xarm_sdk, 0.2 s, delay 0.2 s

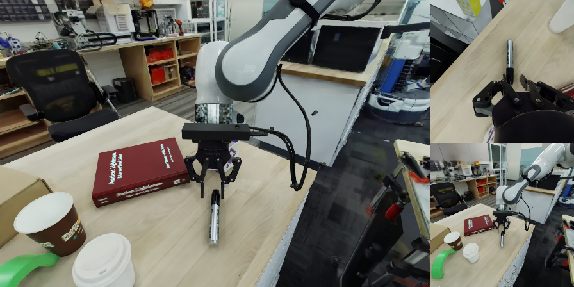R 595 238 29, -19 40 -90, 89 45 2, 44. Camera 420 530 408, 41 -72 -56, -88 -48 -2
arm.set_servo_cartesian([594.6, 237.8, 28.7, 179.0, -26.3, 117.2])
arm.set_gripper_position(427)

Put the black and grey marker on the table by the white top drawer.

arm.set_servo_cartesian([570.1, 230.9, 127.3, 179.8, -26.8, 116.7])
arm.set_gripper_position(428)
